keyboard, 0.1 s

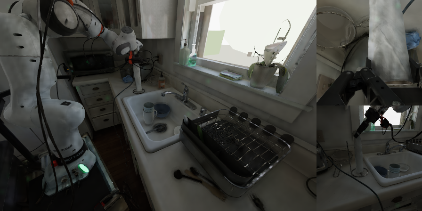R -203 234 1056, -3 75 67, -100 4 -9, 56. Camera 501, 0 54 84, 100 0 0

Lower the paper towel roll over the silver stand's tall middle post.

-
